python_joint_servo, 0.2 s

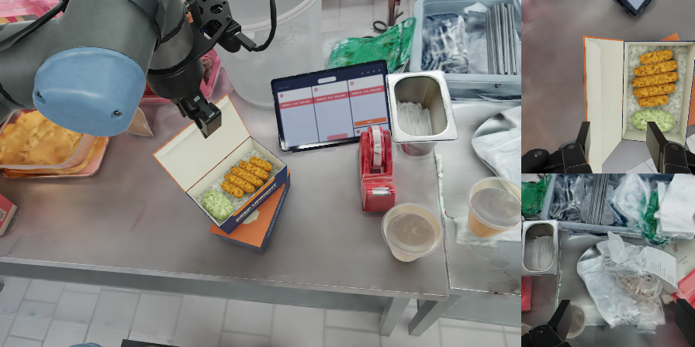R joints -73 -53 -112 -77 81 14, 367 -376 421, 49 -2 -87, -1 -100 2, 87. L joints -91 -73 -116 -73 99 39, 394 207 259, 14 16 -98, -63 -75 -21, 50. Camera 44 -42 689, 49 25 -84, 13 -97 -21
right.servo_j([-1.278, -0.923, -1.950, -1.352, 1.412, 0.243])
right.gripper.move(0.087)
left.servo_j([-1.595, -1.272, -2.033, -1.266, 1.731, 0.679])
left.gripper.move(0.050)

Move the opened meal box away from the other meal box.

left.servo_j([-1.616, -1.262, -2.037, -1.284, 1.723, 0.657])
